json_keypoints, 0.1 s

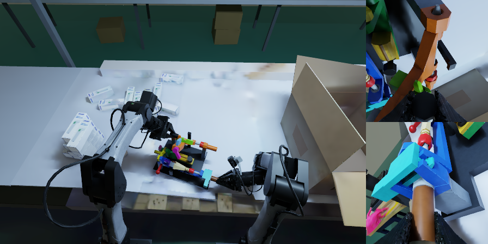R 260 -146 82, 1 95 -30, 67 -23 -71, 21. L 413 64 198, 16 -57 -80, 88 -29 38, 20. Camera -53 -8 872, 62 3 -78, 4 -100 -1
{"right": {"points": [258.4, -260.2, 118.0, 245.9, -141.1, 96.7, 273.2, -150.3, 67.8]}, "left": {"points": [393.8, 132.7, 294.3, 430.7, 58.1, 205.5, 395.3, 69.9, 190.1]}}

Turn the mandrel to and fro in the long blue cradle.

{"right": {"points": [255.2, -268.3, 117.9, 248.2, -151.8, 88.5, 261.4, -156.3, 74.1]}, "left": {"points": [393.9, 132.8, 294.3, 421.8, 61.2, 201.6, 404.2, 67.0, 194.0]}}
